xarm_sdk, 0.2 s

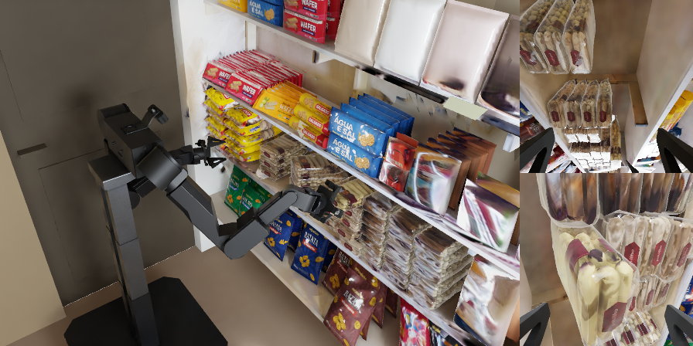R 656 -476 253, 88 3 -47, -47 -4 -88, 100. L 555 142 201, 93 -36 -1, 0 -1 100, 89. Base. Camera -365 -1431 1321, 48 67 -56, 81 -58 0
right.set_servo_cartesian([656.1, -476.4, 252.7, -118.3, -1.2, -87.1])
right.set_gripper_position(849)
left.set_servo_cartesian([554.5, 142.3, 200.8, 90.3, -0.7, 68.8])
left.set_gripper_position(756)
base.move(0.0, 0.0, 0.0)

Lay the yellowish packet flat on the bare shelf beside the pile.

right.set_servo_cartesian([657.7, -474.7, 254.1, -111.1, -1.8, -87.1])
right.set_gripper_position(845)
left.set_servo_cartesian([554.5, 142.6, 200.8, 90.3, -0.6, 68.8])
left.set_gripper_position(755)
base.move(-0.1, 0.0, 0.0)
